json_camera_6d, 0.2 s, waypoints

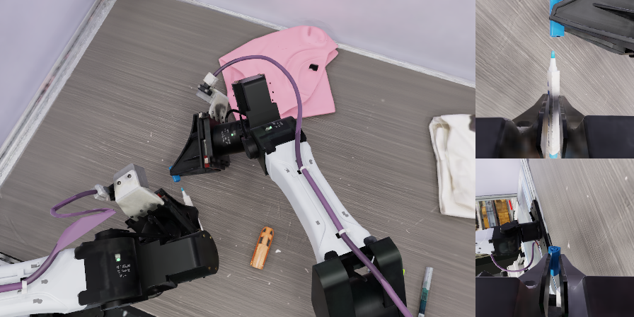R -110 17 678, -92 16 35, 38 13 92, 10. L -90 95 654, 6 -48 88, 81 -49 -32, 11. Camera 740, -1 -34 -94
{"right": {"position": [-0.110, 0.017, 0.678], "rotation": [-0.106, -0.978, 0.178, 0.375, 0.126, 0.918], "gripper": 0.010}, "left": {"position": [-0.090, 0.095, 0.654], "rotation": [-0.581, -0.730, -0.359, 0.811, -0.487, -0.322], "gripper": 0.011}}

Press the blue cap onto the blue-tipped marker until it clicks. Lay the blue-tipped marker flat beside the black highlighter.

{"right": {"position": [-0.110, 0.016, 0.679], "rotation": [-0.104, -0.980, 0.172, 0.377, 0.122, 0.918], "gripper": 0.000}, "left": {"position": [-0.091, 0.089, 0.650], "rotation": [-0.596, -0.719, -0.357, 0.801, -0.499, -0.331], "gripper": 0.000}}
